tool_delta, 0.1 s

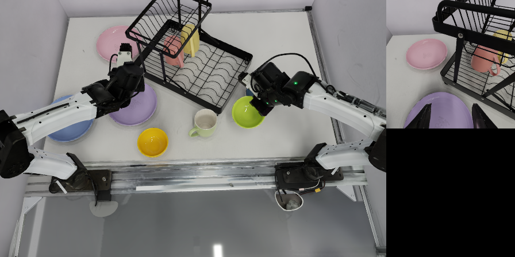R 204 851 468, -18 91 38, -69 16 -71, 5. L -217 794 557, -1 51 86, 100 3 -1, 50. Camera 1009, -1 92 40, 100 2 0

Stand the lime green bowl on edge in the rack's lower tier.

R476483497515497490495 L510486511490500504501
